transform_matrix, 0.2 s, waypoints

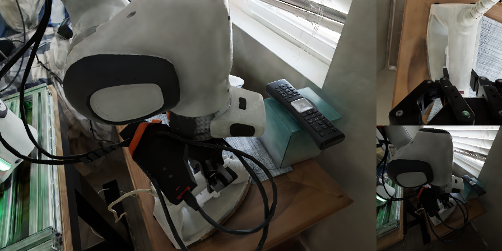R 350 -254 107, -3 1 -100, -20 98 2, 35. Camera 268 -477 524, 20 65 -74, 90 -42 -13
matrix: -0.979 -0.200 -0.028 0.350 -0.201 0.980 0.012 -0.254 0.025 0.018 -1.000 0.107; gripper: 0.035

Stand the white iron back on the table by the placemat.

matrix: -0.979 -0.202 -0.004 0.362 -0.202 0.979 0.004 -0.263 0.003 0.005 -1.000 0.104; gripper: 0.000
